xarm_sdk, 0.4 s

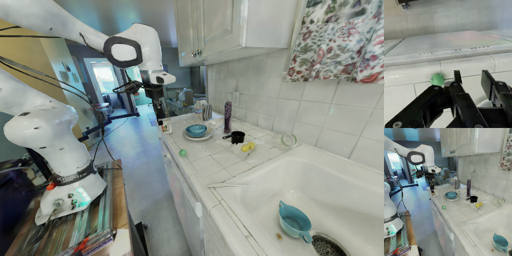R 357 -60 408, 2 11 -99, 19 98 11, 31. Camera 214 -600 585, 46 80 -38, 85 -52 -7
arm.set_servo_cartesian([357.3, -60.2, 407.8, 173.6, 0.0, 169.0])
arm.set_gripper_position(298)

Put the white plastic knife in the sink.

arm.set_servo_cartesian([389.1, -122.5, 392.1, 175.6, 0.0, 166.0])
arm.set_gripper_position(307)
